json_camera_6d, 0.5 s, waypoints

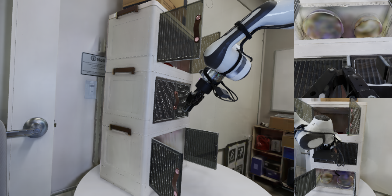R 194 54 792, -51 79 34, -61 -5 -79, 45. Camera 440, 6 -100 -2
{"arm": {"position": [0.194, 0.054, 0.792], "rotation": [0.611, 0.606, -0.510, -0.608, -0.054, -0.792], "gripper": 0.045}}

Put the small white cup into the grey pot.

{"arm": {"position": [0.192, -0.168, 0.765], "rotation": [0.522, 0.766, -0.374, -0.562, -0.020, -0.827], "gripper": 0.046}}
